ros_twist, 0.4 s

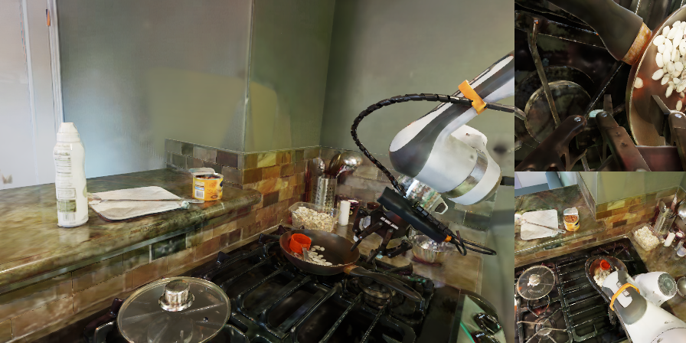R 426 -178 108, 44 13 -89, 86 23 46, 40. Camera 222 488 418, 62 -76 -20, -76 -64 7

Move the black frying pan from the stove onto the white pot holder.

twist: {linear: {x: 0.014, y: 0.002, z: -0.028}, angular: {x: -0.01, y: -0.01, z: 0.02}}
gripper: {position: 0.027}
